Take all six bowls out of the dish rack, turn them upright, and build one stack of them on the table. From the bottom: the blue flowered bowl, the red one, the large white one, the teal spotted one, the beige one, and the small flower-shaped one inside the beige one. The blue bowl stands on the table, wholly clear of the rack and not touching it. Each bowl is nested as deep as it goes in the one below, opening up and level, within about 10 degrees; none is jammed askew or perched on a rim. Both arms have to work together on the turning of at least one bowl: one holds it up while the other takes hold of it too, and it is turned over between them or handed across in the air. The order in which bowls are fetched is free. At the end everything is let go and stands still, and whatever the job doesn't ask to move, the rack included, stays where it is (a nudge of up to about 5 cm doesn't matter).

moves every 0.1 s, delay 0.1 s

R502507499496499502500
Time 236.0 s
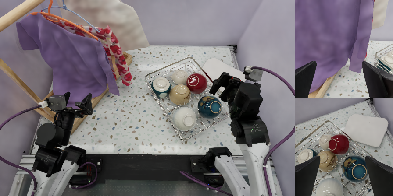C561 R579660355517528595595520478087 L433665347512486598598488487087

R503515498493498503500
R505528496486496506500
R505538494481493508500
R504545493477490510500
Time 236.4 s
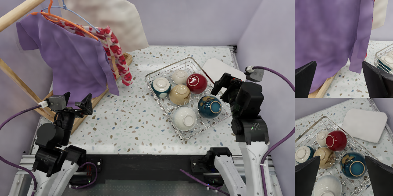C561 R581664354517535592595521475087 L433665347512486598598488487087

R500547492475487511500
R496546491476485512500
R495543490477485512500
R493525491486488509500
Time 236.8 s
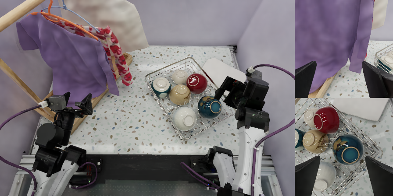C561 R586681353507561579593525473087 L433665347512486598598488487087

R494521492488488508500
R495517493490489507500
R498517495490491506500
R498516496490492505500
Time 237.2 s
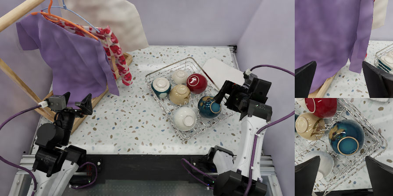C561 R586690351496573568592529475087 L433665347512486598598488487087

R498511496493493505500
R499506497495494504500
R500504498497495503500
R498503499497496503500
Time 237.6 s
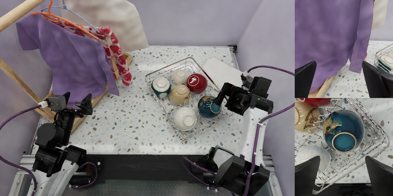C561 R586697350489580559592531476087 L433665347512486598598488487087

R498502500498496502500
R498502500498497502500
R498501500499497502500
R498499501
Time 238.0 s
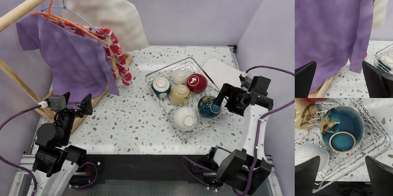C561 R587699349486582556592531477087 L433665347512486598598488487087

R497499501
R497498501
R497498501
R497498501
R497498501
R497498501
R497498501
R498498501
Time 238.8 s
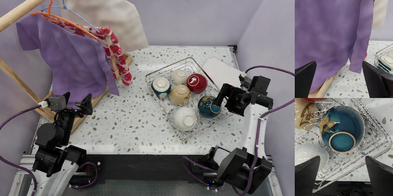C561 R586700350486582555592532477087 L433665347512486598598488487087

R499498501
R499499500
hold
hold
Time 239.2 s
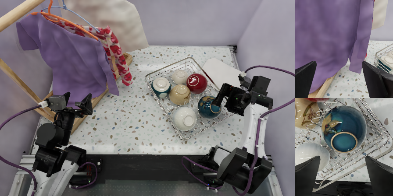C561 R586699350484582556592533479087 L433665347512486598598488487087

hold
R501503502
R500506503
R499512506
R498517508
R498517509501501500500
R498514509
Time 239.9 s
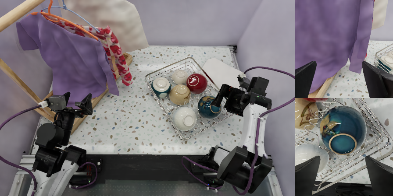C561 R586702350483582555592533479087 L433665347512486598598488487087

R499511509502502499500
R499510509
R499508508
R500509507
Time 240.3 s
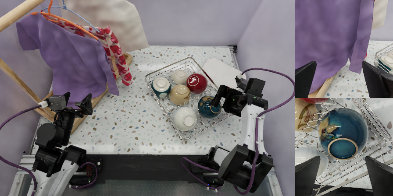C561 R585705352483581556592534480087 L433665347512486598598488487087

R500509507
R500509505499502498500
R500508504499502498500
R501506504499503498500
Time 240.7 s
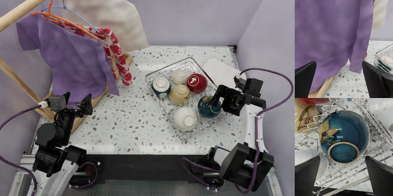C561 R584707353482580557592534480087 L433665347512486598598488487087

R502506502499503498500
R502505502499503498500
R502505501
R502505501
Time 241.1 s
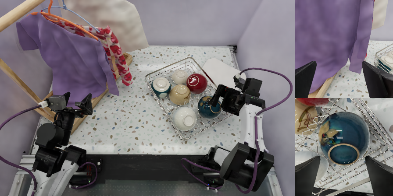C561 R584707354483580557592534480087 L433665347512486598598488487087

R501504501
R501503501
R501501501
hold
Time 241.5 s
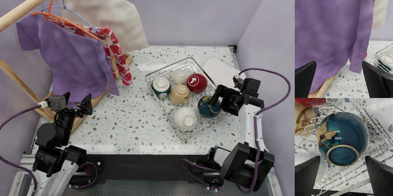C561 R584708354485581557592532478087 L433665347512486598598488487087

hold
hold
hold
R499500499500499500485 L504500499500502500500
R499500499500499500485 L508501498500504500500
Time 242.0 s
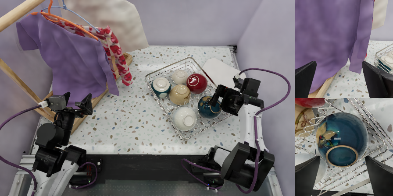C561 R585709354486581557592532477085 L433665347512486598598488487087

R499500499500499500483 L515502497500508501500
R498500499500499500493 L520503496500510501500
R498500499500500501489 L522504495500511502474
R498500499500500501493 L524504495500511502474
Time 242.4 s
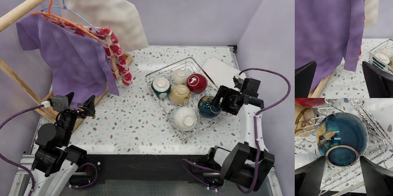C561 R585709354486581557592532477066 L438665346520486597597488478083

R499500499500500501489 L522504495500510502481
R499500499500500500492 L521503496500510502500
R499500499500500500460 L520502497501510502500
R499500499500500500460 L521502497501510502500
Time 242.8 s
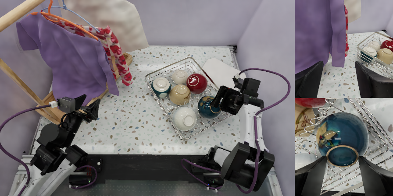C561 R584708354486581557592532477062 L446667343534488593593489465061

R499500499500500500460 L524501496502512502500
L528498494503514501500
L527496494503513500500
R500500499 L528494494503514500500
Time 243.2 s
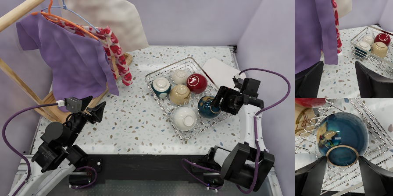C561 R584708354486581557592532477062 L453670343543491590590491456061

R500499499 L529494493504515500500
R500498499 L527494494504514500500
R500497498 L528494493504515499500
R500496498 L529493491504516499500
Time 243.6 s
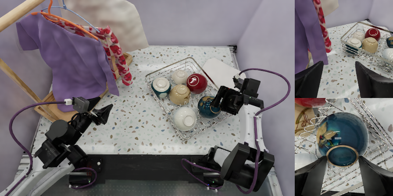C561 R584708354486581557592532477062 L460672341554493584584492446061

R500494498 L530493491504516499500
R500492498 L530493490504517499500
R500481498 L530492490504517498500
R500471498 L529492491504516498500
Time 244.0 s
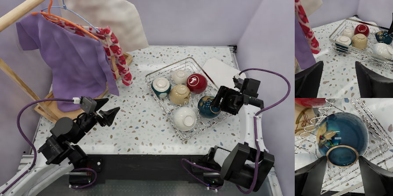C561 R584708354486581557592532477062 L468673340564495576576492435061

R500456499 L528491490504515498500
R501444503502499500460 L527491490504515498500
R502445506504499499460 L522490491505513497500
R499446506504499501460 L522489491505513497500
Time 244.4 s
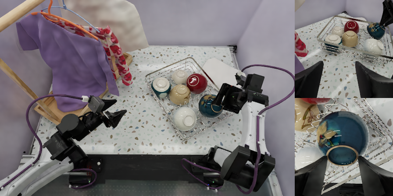C561 R584699353485583555592532476060 L475675338573498568568493427061

R495449503502498503490 L523489491505514497500
R495459502501498504490 L519489492505512497500
R489460503502496507490 L521489491505512497500
R482463502502494511490 L522487490505513496500
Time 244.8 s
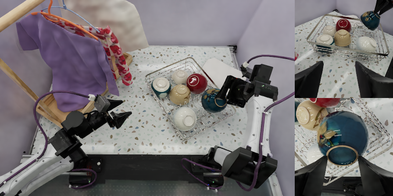C561 R584688353485583554592532476060 L481676337580499560560493421061

R472467501501491517490 L526488489505515496500
R465469502502490521490 L528490489504516497500
R458476500502488525490 L528489488504516497500
R453479499502487528490 L528485487505517496500
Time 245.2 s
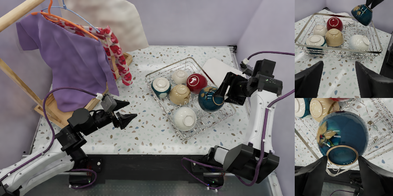C561 R578683352472582550588542480060 L487678335586502551551492415061

R451479499503487530490 L527482487506517495500
R450480499503487532490 L527477488507517494500
R448483497501487533490 L528474488507517493500
R448484496499486534490 L529472488507517493500
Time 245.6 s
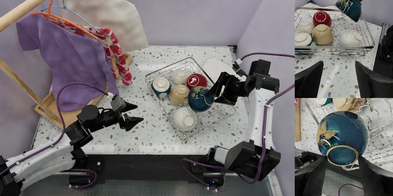C561 R567681351450574545579560489060 L495683333592506539540490409061

R448482497500486535490 L527469488508516492500
R450480499501487535490 L525468489508515492500
R451478499501488536490 L520468491508513492500
R451476499501488536490 L517469492508511492500
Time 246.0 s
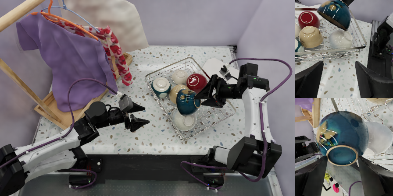C561 R554683349429561535563577494060 L502684331596507528528489405061

R452474499501488537490 L512470493508508492500
R454473499501488538490 L509471494507506493500
R456470499501488538490 L506472496507505493500
R457467498502487537490 L505473497507504493500
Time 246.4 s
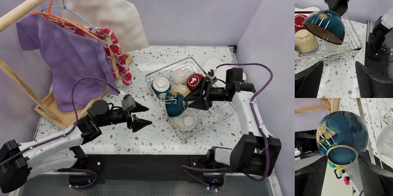C561 R541685347413542525542590494060 L504683330597505523523489403061

R461463498504488534490 L505474497507503494500
R466459497506488530490 L504475498506503494500
R477458499507490524490 L504478499505502495500
R479460497508490519490 L502485499504502496500
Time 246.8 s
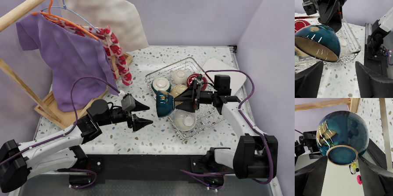C561 R530686347405521521520598491060 L505679330598501521521492403061

R481464495508490515490 L501493499
R487468495508491511490
R490476497507494507490
R491482498505496505490
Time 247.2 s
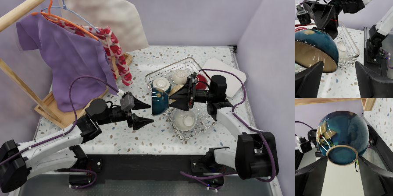C561 R524681347402509517508600494060 L506676329598498519519494402061

R490487498505496503490
R493489500504498502490
R494491504504499502490
R494492505503501501490
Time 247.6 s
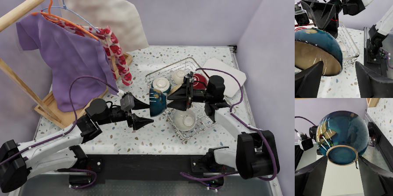C561 R521679345401506513506600496060 L506676329598498519519494402061

R492492505504501501490
R493492505504501501490
R496492506504501501490
R499492507504501501490
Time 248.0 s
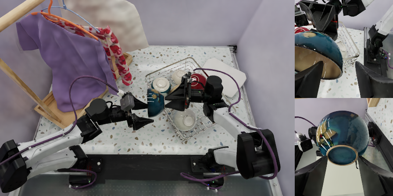C561 R519679345401507512506600496060 L506676329598498519519494402061

R499492507504501501490
R500491506504501502490
R500491506504501502490
R500491505504501502490
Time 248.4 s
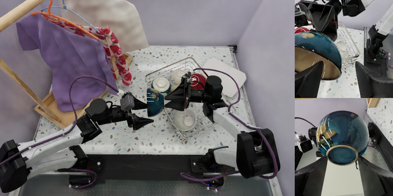C561 R518679345401506513506600496060 L506676329598498519519494402061

R500493504503501501490
R500494503
R500495503
R500496502
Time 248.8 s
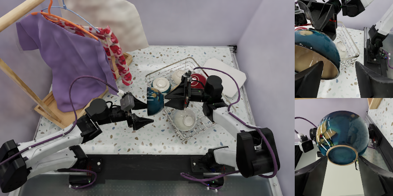C561 R518678346401505513505600498060 L506676329598498519519494402061

R500496502
R500496502
R500497501
hold
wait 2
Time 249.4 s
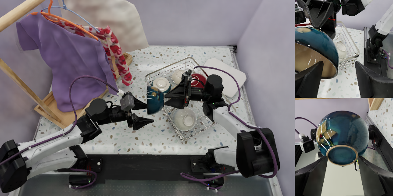C561 R518677346401505514505600499060 L506676329598498519519494402061

L498501500500501499461
L497501500500503498461
L495501501501504497474
L495501500501506496500
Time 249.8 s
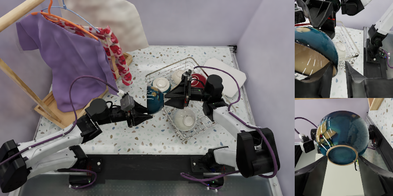C561 R518677346401505514505600499060 L506676329598498518518494402023

L496502499501505497477
L498506497500505498477
L499509496499504500487
R500503499499500499469 L499502497502503498500
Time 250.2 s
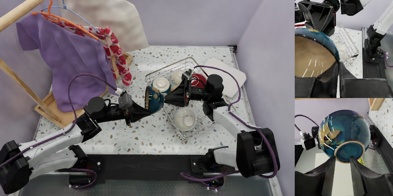C561 R518676347401504514504600499025 L505677330599498516515492402004

R500504499499500499480 L499492498505502495500
R500503499499500500489 L499490498505501495500
R500503499499499500494 L499492498504501496497
R501503499499500500494 L500491498504501496497
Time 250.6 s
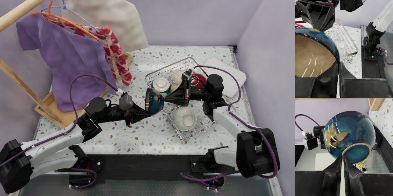C561 R518676347401505514504600499006 L505679329599498515514491401004

R501503499500500500494 L500491498503501497497
R500503499500500500540 L500491499503501497497
R500503499500500500540 L500491499503501497497
R500503499499500500540 L500492499503501498497
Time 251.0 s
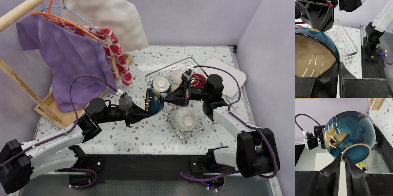C561 R518676346401504513504600499027 L505678329599497513513492401004

R501503500499500499528 L500494502
R500504499499500499523 L499497503
R500504499499500499513 L499498504
R500503499 L499498504
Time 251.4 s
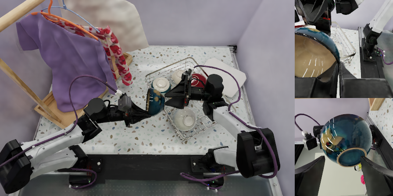C561 R518676346401504513504600500069 L505677328599495511511494401004

R500503500 L500499504
R500502500 L500499503
R504501500499500500515 L499501502500499502497
R508500500499500500515 L498503501501499504497
